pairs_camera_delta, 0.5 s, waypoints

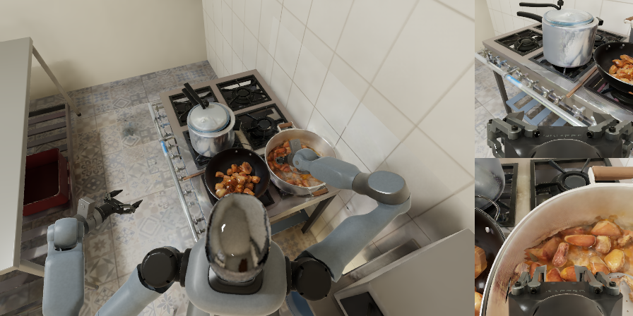R 227 4 1331, -20 0 98, 95 -24 19, 43. L -445 158 1061, 34 -27 90, 90 37 -23, 103. Camera 1210, 2 -57 -82

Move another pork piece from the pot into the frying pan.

R: position x=-16 y=-3 z=+66 rotation rx=+0.0 ry=+0.1 rz=-0.1 grip=+1
